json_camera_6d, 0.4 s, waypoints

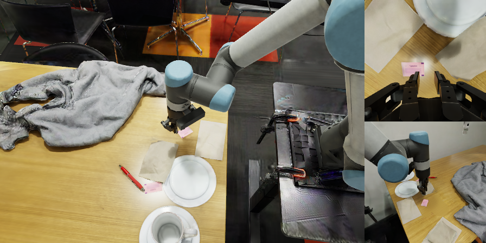R -11 20 930, 0 53 85, -82 48 -30, 26. Camera 878, 0 -53 -85
{"arm": {"position": [-0.011, 0.020, 0.930], "rotation": [0.569, 0.701, -0.430, -0.822, 0.483, -0.301], "gripper": 0.026}}

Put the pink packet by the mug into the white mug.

{"arm": {"position": [-0.006, 0.016, 0.947], "rotation": [0.555, 0.707, -0.438, -0.832, 0.475, -0.288], "gripper": 0.026}}
